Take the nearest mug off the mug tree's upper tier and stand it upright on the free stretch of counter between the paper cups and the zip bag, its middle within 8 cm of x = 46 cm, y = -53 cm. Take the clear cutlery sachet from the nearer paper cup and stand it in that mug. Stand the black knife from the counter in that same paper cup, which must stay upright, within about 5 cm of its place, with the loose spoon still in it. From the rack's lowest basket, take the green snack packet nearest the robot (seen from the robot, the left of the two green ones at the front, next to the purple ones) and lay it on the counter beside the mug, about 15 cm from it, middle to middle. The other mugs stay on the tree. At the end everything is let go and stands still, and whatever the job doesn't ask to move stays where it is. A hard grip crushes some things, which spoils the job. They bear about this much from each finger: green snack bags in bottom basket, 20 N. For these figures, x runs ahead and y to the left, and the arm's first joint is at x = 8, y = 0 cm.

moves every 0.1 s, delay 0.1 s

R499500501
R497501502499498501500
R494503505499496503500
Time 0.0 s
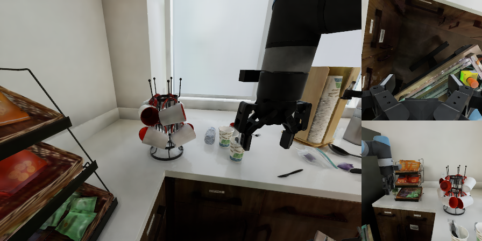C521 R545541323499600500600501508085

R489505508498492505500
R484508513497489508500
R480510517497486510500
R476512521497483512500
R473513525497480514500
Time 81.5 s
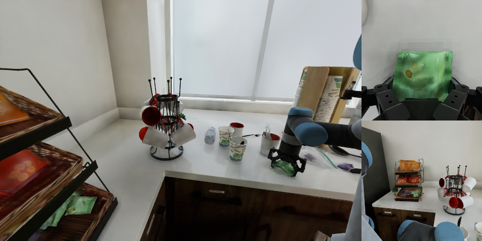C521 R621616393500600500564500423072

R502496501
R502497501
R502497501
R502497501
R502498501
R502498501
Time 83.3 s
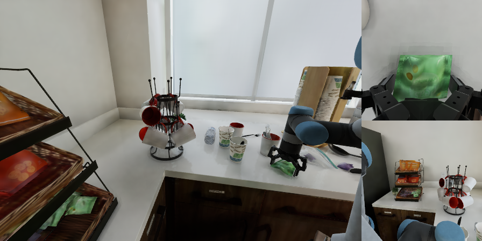C521 R622614394500600500564500423085

R502456501
R500443496
R498433492
R497425488
R495420486
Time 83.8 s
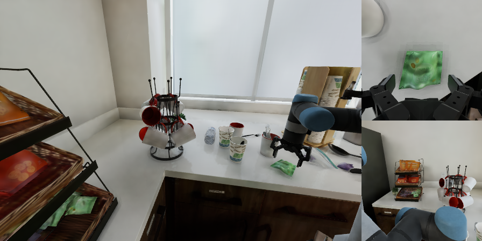C521 R622600394500600500564500423085

R495418485
R494417484
R495437487
R496456491
R498475494
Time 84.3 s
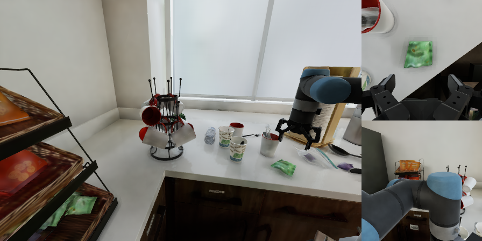C521 R620577390500600500564500423085

R499488497
R499495498
R500498499
hold
hold
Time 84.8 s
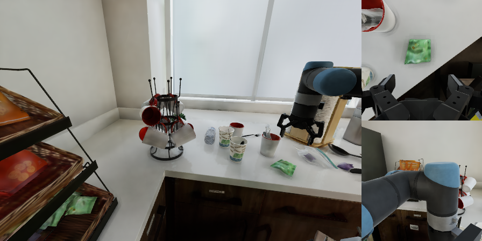C521 R620572389500600500564500423085

hold
hold
hold
hold
hold
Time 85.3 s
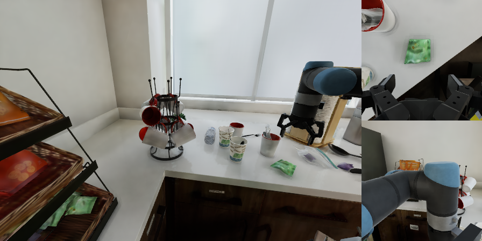C521 R620572389500600500564500423085

hold
hold
hold
hold
hold
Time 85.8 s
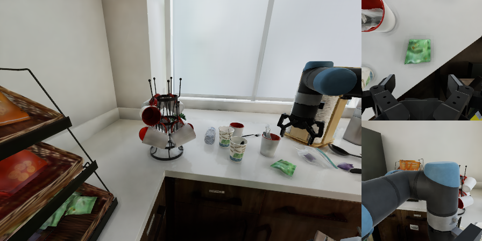C521 R620572389500600500564500423085

hold
hold
hold
hold
hold
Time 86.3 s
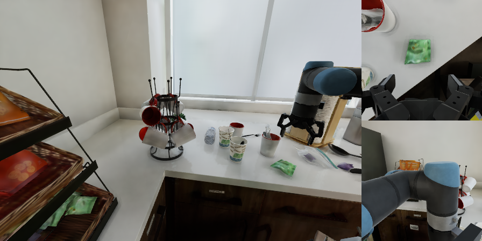C521 R620572389500600500564500423085

done
